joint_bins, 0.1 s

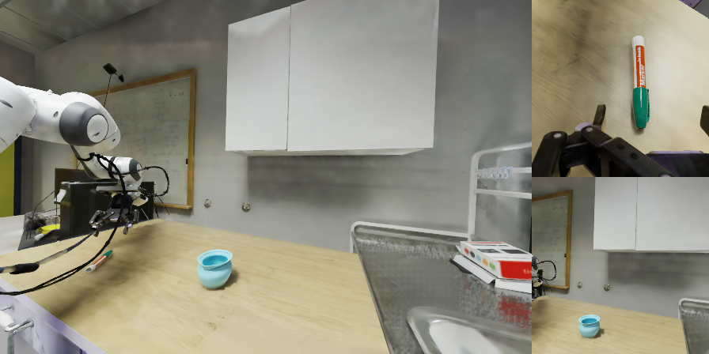R joints 19 33 19 -87 -12 77 0, 429 269 75, -49 -42 -76, -65 76 0, 88. Camera 28 -517 325, 93 36 -1, 36 -93 3

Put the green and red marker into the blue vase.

128 128 128 127 128 129 128 255
